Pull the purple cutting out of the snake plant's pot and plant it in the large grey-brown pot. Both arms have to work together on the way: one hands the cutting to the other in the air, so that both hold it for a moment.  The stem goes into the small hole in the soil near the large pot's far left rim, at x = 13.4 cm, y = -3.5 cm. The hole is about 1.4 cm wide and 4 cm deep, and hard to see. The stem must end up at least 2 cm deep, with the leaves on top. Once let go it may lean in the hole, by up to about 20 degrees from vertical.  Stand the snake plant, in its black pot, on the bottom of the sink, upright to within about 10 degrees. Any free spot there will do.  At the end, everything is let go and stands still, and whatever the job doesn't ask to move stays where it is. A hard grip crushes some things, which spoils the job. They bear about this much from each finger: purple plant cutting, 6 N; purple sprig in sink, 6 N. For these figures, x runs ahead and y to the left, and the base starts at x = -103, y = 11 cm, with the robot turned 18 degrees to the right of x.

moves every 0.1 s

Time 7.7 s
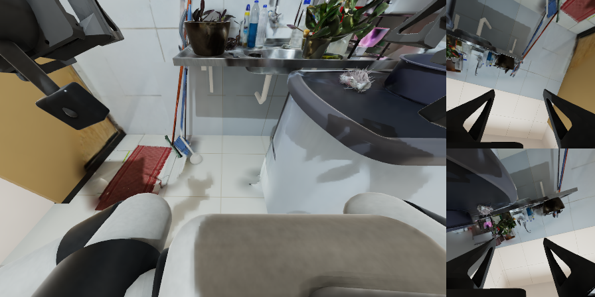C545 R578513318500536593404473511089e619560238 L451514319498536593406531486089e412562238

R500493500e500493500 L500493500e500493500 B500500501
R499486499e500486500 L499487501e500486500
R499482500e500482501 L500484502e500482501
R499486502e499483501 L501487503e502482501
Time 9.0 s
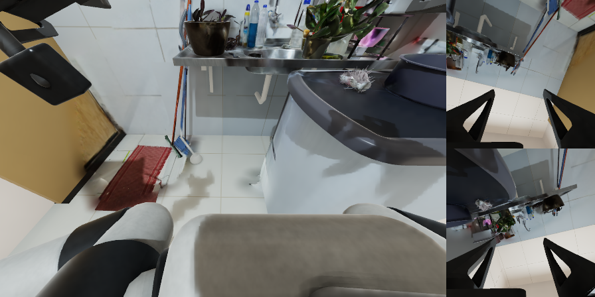C545 R578505319500536593404473511089e620553240 L451505319498535594406531487089e411555240

Re496497491 Le506498491
R500493500e500493500 L500494500e500493500
R500486500e500486500 L500487500e500486500
R499482500e500481498 L501483500e501482498
R498483500e499480494 L502481500e501479494
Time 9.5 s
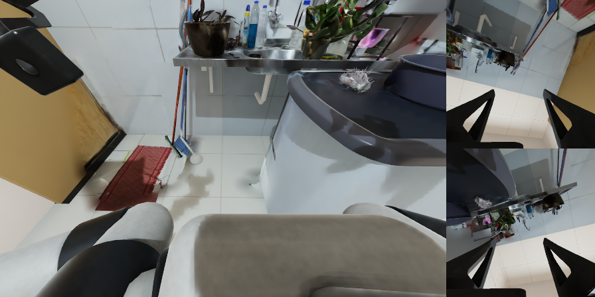C545 R578501319501536593404473511089e621549242 L450502319498536593406531486089e411552242

R499480500e499477492 L501478499e502476493
R500479500e499476493 L500477499e502476493
R500480500e499477492 L500478500e502477492
R500479500e499476492 L500478500e502475492
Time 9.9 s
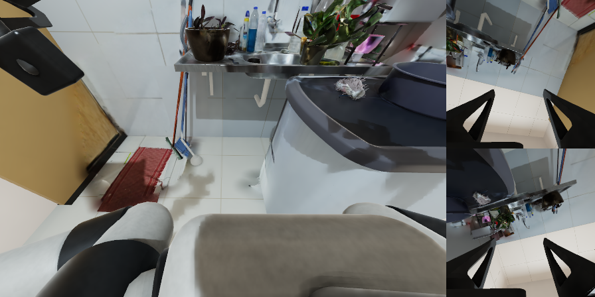C545 R579497315502536593404473512089e620546237 L451498317500536593406531488089e410548240

R500479500e499476493 L500477500e502476493
R500479500e499477494 L499477500e501476494
R500480500e499477494 L500479500e501477494
R500479500e499476493 L500478500e502476493
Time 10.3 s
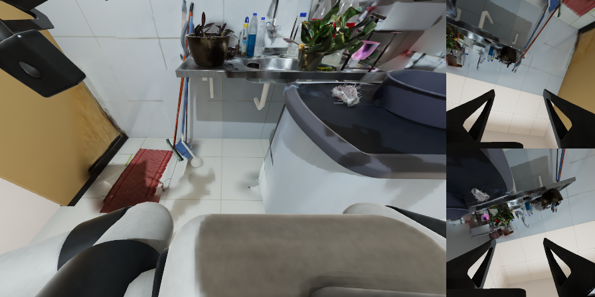C546 R579497317500536593404473511089e621546240 L452499317498536593406531486089e412548240

R500479500e499476494 L499477500e501476494
R500480500e499477493 L499479500e502477493
R500479500e499476492 L500478500e502476492
R500478500e499476493 L500477500e502476493
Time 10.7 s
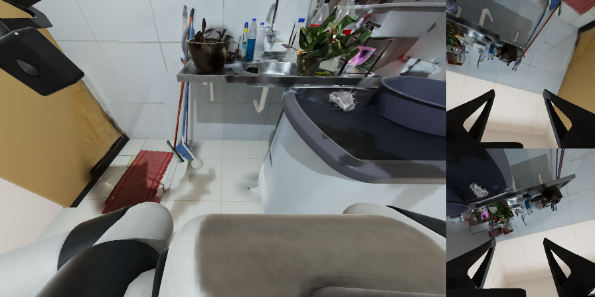C546 R578498317500536593404473510089e622547241 L451500316497536593406531485089e412550239

R500480501e499477493 L500479500e502477492
R499479500e499476492 L500478500e502476492
R499479500e499476493 L499477500e502476493
R500481500e499477492 L500479500e502477492
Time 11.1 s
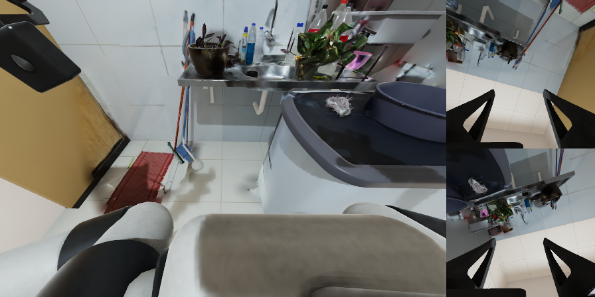C545 R573494314500536593404474510089e616543238 L445495314498536593406531486089e406545236

R500479500e499476491 L501478500e502475491
R500478500e499476492 L499477500e502476492
R500480500e499477491 L500478500e502476491
R500480500e499475490 L500478500e502475490
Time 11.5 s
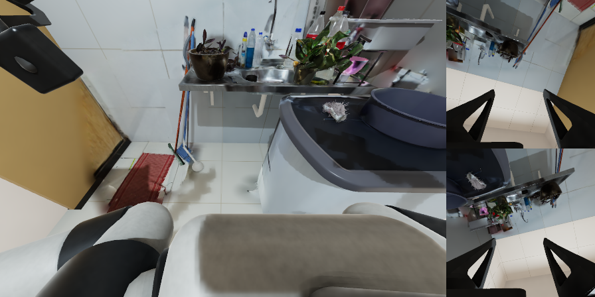C546 R575496318499536593404473510089e619545242 L448498317497536593406531485089e409548240

R499479500e499476491 L500477499e502475491
R500479500e499476493 L499477499e502476493
R501478501e499477495 L499478500e501477495
R501480501e499478494 L500479501e501477494
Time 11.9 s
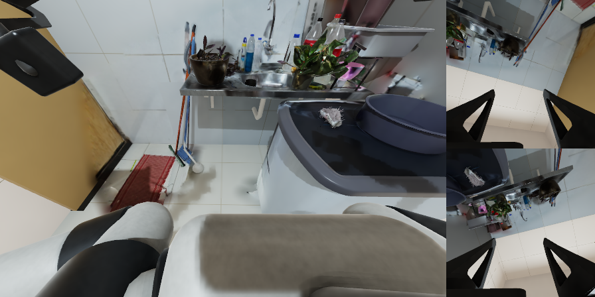C546 R573497317498536593404473508089e618545241 L446498315496536593406531484089e408548236

R500479500e499476494 L500478501e501476494
R500479500e499477494 L499477500e501477494
R501480501e499478494 L500479500e501478493
R500479501e499476493 L500479500e502476493
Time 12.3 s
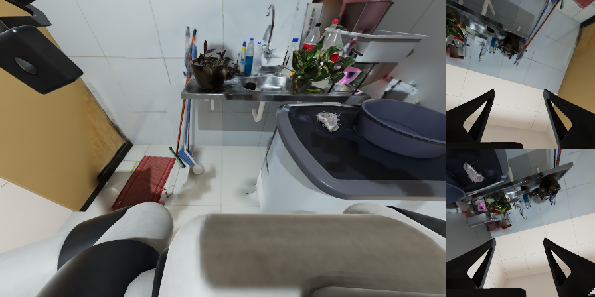C546 R578499317500536593404473510089e620548240 L450501316498536593406531486089e410551239

R500480500e499477491 L500479500e502476491
R500479500e499476490 L500477499e502475490
R500478500e499476491 L500477500e502475491
R500481500e499478493 L500479500e502478493
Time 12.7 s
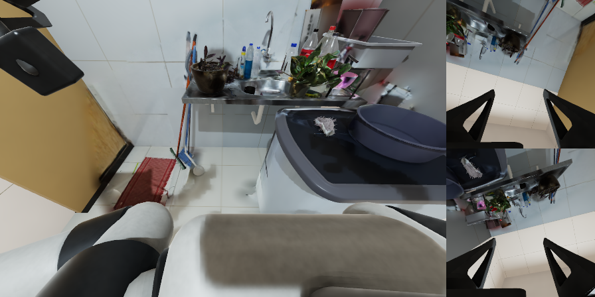C547 R579495315499536593404473509089e622544239 L452497314497536593406531485089e413547236

R500489500e499486492 L500488500e502486492
R500494500e499491492 L500494500e502491492
Re499496493 L499497500e502496493
Re499498493 Le502497493
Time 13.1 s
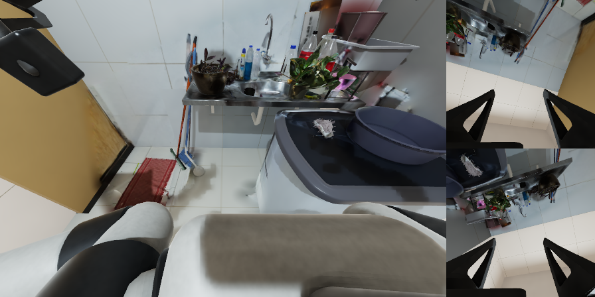C546 R575498315500536593404474510089e618547238 L448499315498536593406531486089e408549238

Re499498493 Le502498493
Re499498493 Le502498493
Re499498493 Le502498493
Re499498493 Le501497493
Re499497493 Le501497494
B505500500
B510501500
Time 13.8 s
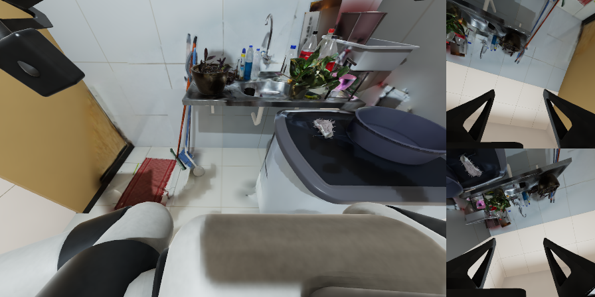C546 R575498315500536593404473510089e618547239 L448499315498536593406531486089e408550238

B515501500
B518501500
B519501500
B519501500
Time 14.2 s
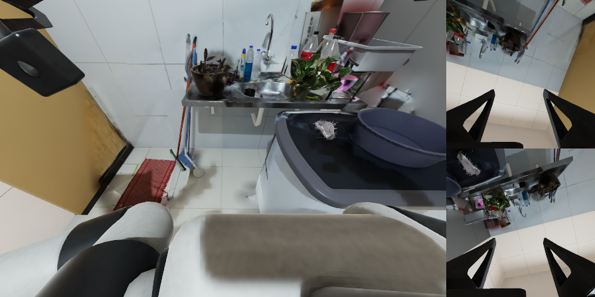C546 R574499319499536593404473509089e618548243 L447500317497536593406531485089e409550239

B519501500
B519501500
B519501500
B519502500
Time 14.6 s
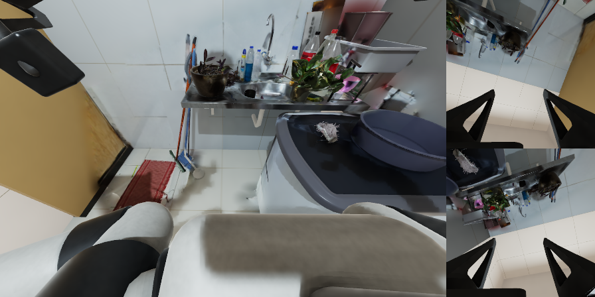C546 R572499317497536593404473508089e617548242 L445500314496536593406531484089e408550235

B519502500
B519502500
B519501500
B519501500
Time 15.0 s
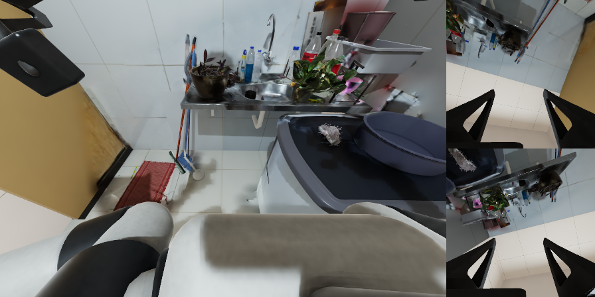C546 R575498320499536593404473509089e618546244 L448499319497536593406531485089e408549241

B519501500
B519501500
B519501500
B519502500
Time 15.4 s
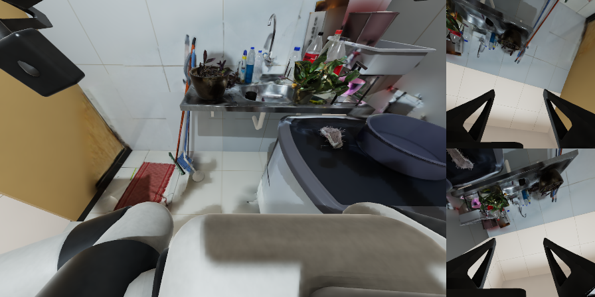C546 R575499319500536593404473511089e617547242 L448500320499536593406531487089e407550242

B519502500
B519502500
B519501500
B519501500
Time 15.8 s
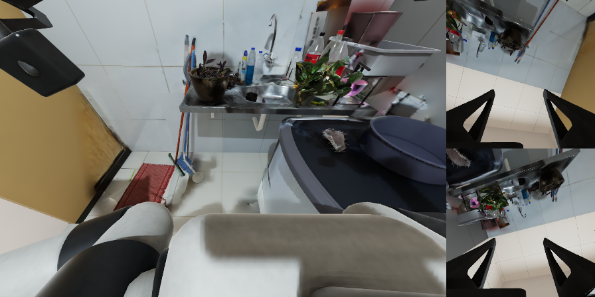C545 R576499318500536593404473510089e619547241 L449500319498536593406531486089e409550241

B519501500
B519501500
B519502500
B519502500
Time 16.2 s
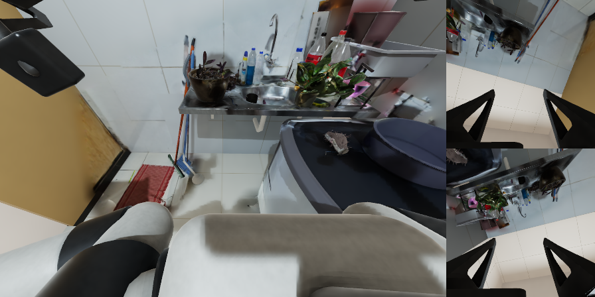C545 R575497318499536593404473510089e618545242 L447498318498536593406531486089e408548240

B519502500
B519501500
B519501500
B519501500
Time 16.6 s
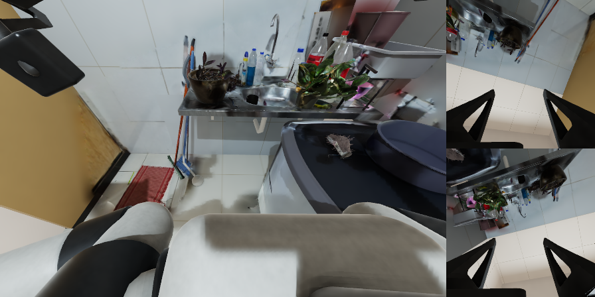C545 R576497318499536593404473509089e619546241 L449498317497536593406531485089e409549239

B519501500
B519501500
B519501500
B519502500
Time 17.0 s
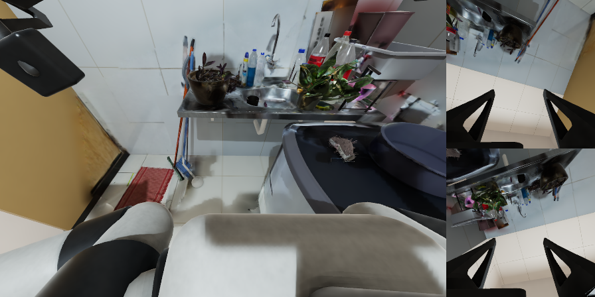C546 R576498318499536593404473510089e619546242 L449499318498536593406531486089e409549240

B519502500
B519502500
B519501500
B519501501
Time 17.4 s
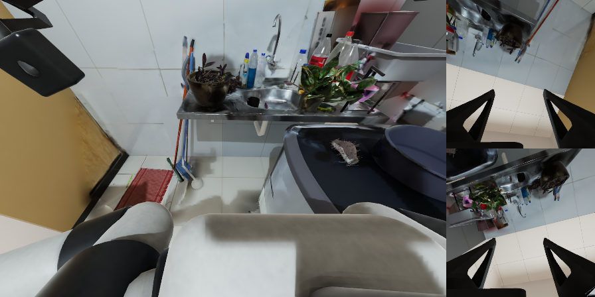C546 R577499315500536593404473510089e620548239 L450500315498536593406531486089e410550237

B519501500
B519501500
B519502500
B519502500
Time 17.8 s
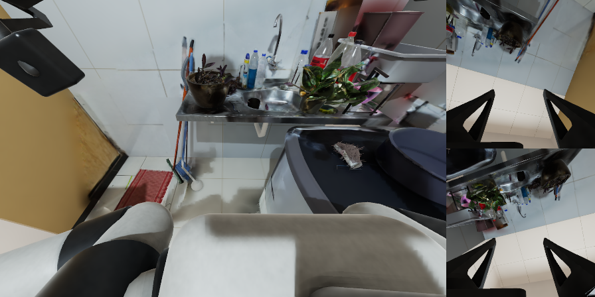C545 R575504317500536593404473510089e618552240 L448505317498536593406531486089e408555240

B519502500
B519501500
B519501500
B519501500
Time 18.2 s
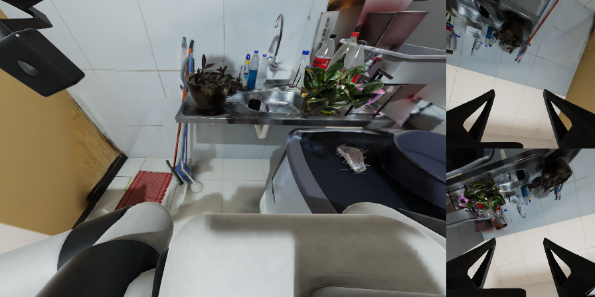C545 R575498318499536593404473509089e619547242 L448499317497536593406531485089e409549239

B519501500
B519501500
B519502500
B519502500
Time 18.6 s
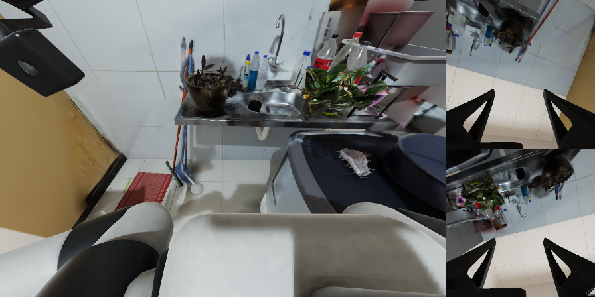C546 R581495315500536593404473510089e623544238 L454496315498536593406531486089e414547238

B519502500
B519501500
B519501500
B519501500
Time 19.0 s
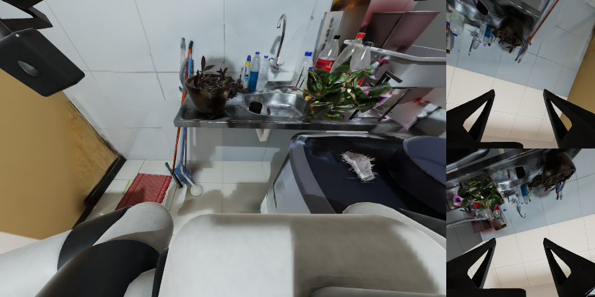C546 R581499318499536593404473509089e625547241 L454500317497536593406531485089e415550239

B519501500
B519501500
B518502500
B518502500
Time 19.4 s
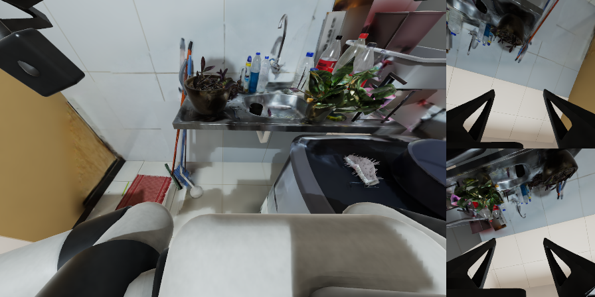C546 R576496316499536593404473509089e619545239 L449498315497536593406531485089e410548237

B518502500
B519501500
B519501500
B519501500
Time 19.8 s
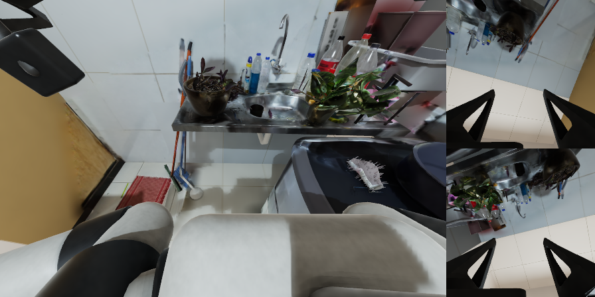C546 R575502315499536593404473509089e619551239 L448503314497536593406531485089e409554236

B519501500
B519501500
B519502500
B519502500
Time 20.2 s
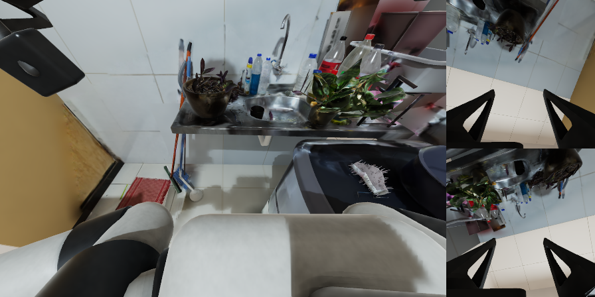C545 R578497319499536593404473509089e621546242 L450498317497536593406531485089e411548239

B519502500
B519501500
B519501500
B519501500
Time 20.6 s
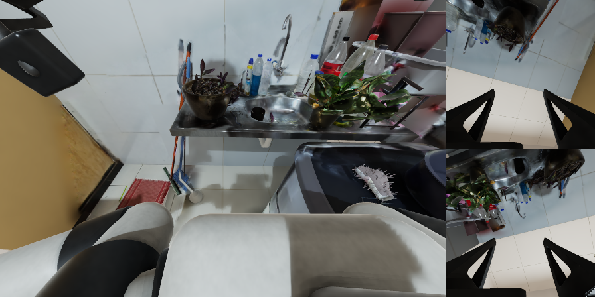C545 R577498317499536593404473510089e620547240 L450499317498536593406531486089e411549239

B519501500
B519501500
B519502500
B519502500
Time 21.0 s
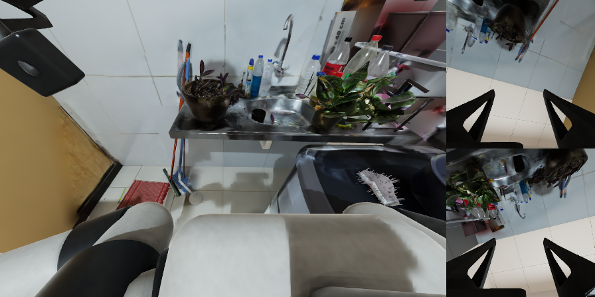C546 R577498317499536593404473509089e621547241 L450500315497536593406531485089e411550237

B519502500
B519501500
B519501500
B519501500
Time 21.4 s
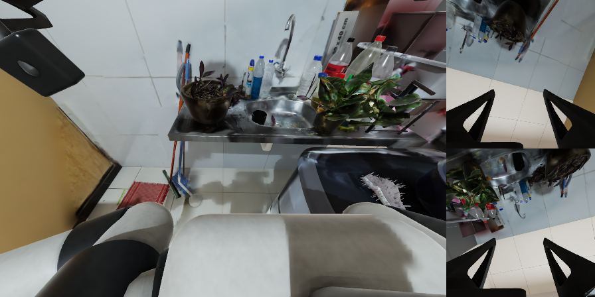C546 R578498316500536593404473510089e621547239 L451499316498536593406531486089e411549238

B519501500
B519501500
B519502500
B519502500
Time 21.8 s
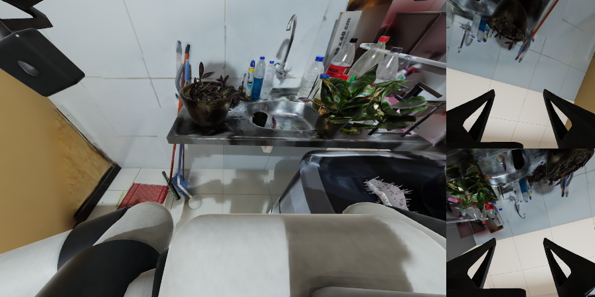C545 R571495319499536593404473509089e615544243 L444496317497536593406531485089e405547239

B519502501
B519501500
B519501500
B519501500
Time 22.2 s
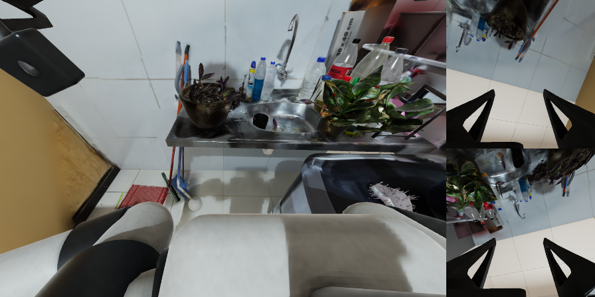C545 R577495317499536593404473509089e621544241 L450496316497536593406531485089e411547238

B519501500
B519502500
B519502500
B519502500
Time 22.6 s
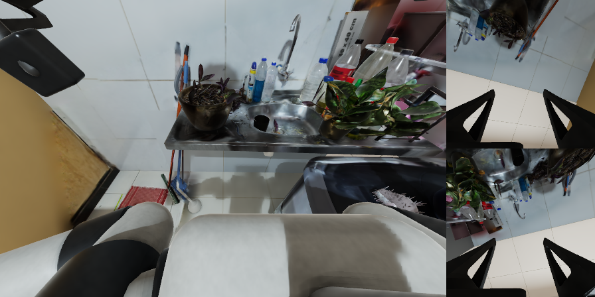C546 R577498318500536593404473510089e620546242 L450499318498536593406531486089e410549241

B519501500
B519501500
B519501500
B519501500
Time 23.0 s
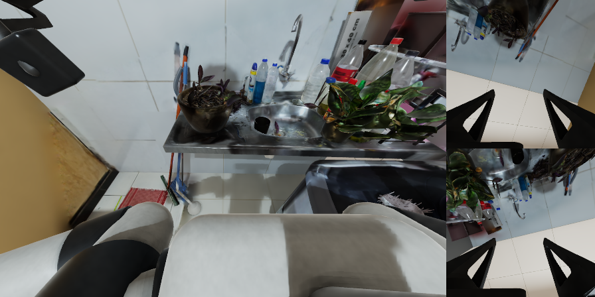C546 R575499316500536593404473510089e618548239 L448500316498536593406531486089e408550239

B519501500
B519501500
B519502500
B519502500
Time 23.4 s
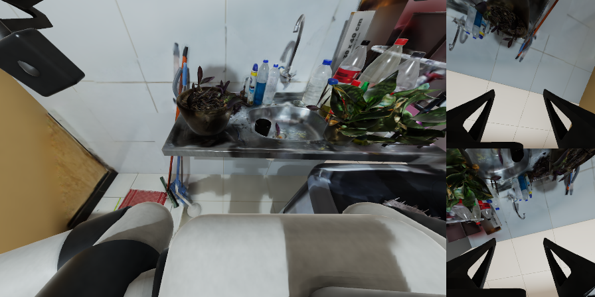C545 R576501318499536593404473510089e620549242 L449502318498536593406531486089e410552240

B519502500
B519501500
B519501500
B519501500
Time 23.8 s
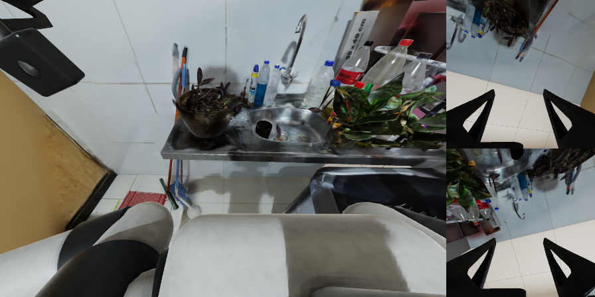C546 R577498318500536593404473510089e620546241 L450499318498536593406531486089e410549240

B519501500
B519502500
B514501500
B509501500
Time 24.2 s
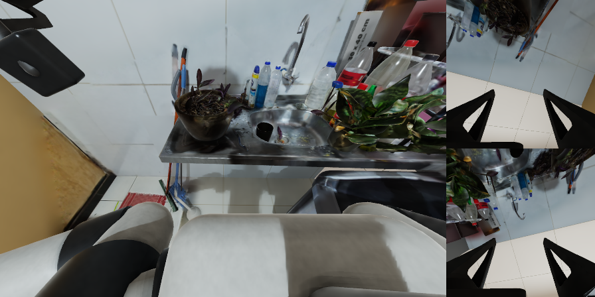C545 R578499319499536593404473509089e621548242 L451500318497536593406531485089e411550240

hold
hold
hold
hold
R502501502499501503460 L502504500500503499460
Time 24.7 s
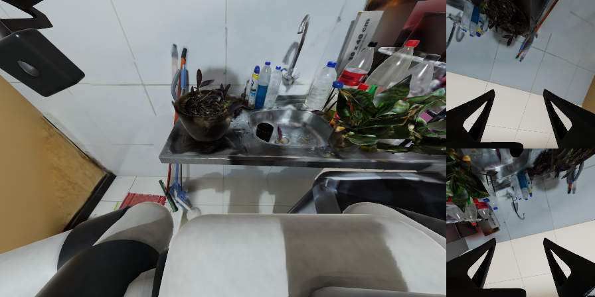C546 R576499317500536593404473511082e619547240 L450500317499536593406531487082e409551239

R505502504499502505460 L504509501500507498460
R511506509497505512466 L506523502500515495460
R518509513496507518486 L509532503500521493465
R522511516495509522500 L508539503500524491481e507535491
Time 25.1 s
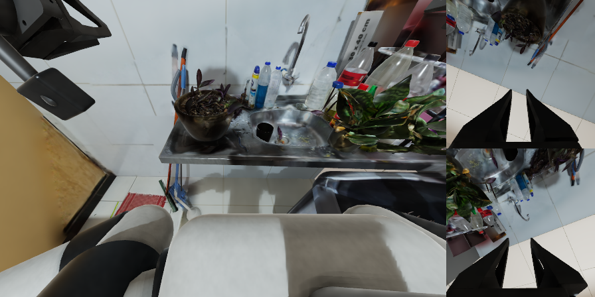C546 R581501321499540592413455519040e619550238 L454510319525535590409539510022e411558235

R524512517495509524500e500515499 L510539502500526491494e507534498
R523512518495509524500e500515501 L512531498503526491500
R522504513497509524500 L513529497504526491500
R521502511497509524500 L512537500502527491500
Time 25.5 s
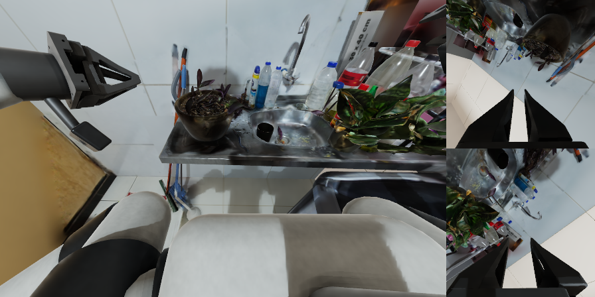C546 R590506328497546589436431534040e619555237 L459527320562529573426551543018e414571237

R523511516495509526500 L513534499502527491500
R523511516494510525500 L513532499503526491500
R523509515494510525500 L513530499504526491500
R523507512494511524500 L515527501503525491500e530535542
